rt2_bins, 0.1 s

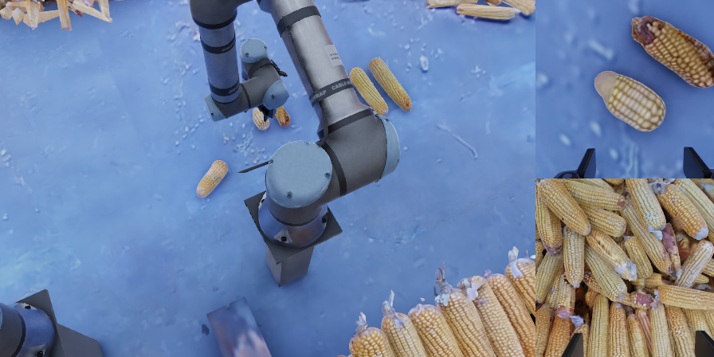R 368 -368 843, 46 -1 -89, 0 -100 1, 87. L -488 442 93, 0 0 -100, 83 56 0, 72. Camera 327 82 1410, -40 20 -90, 44 90 0

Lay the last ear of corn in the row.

0 128 128 128 128 128 128 0 128 128 128 128 128 128 48
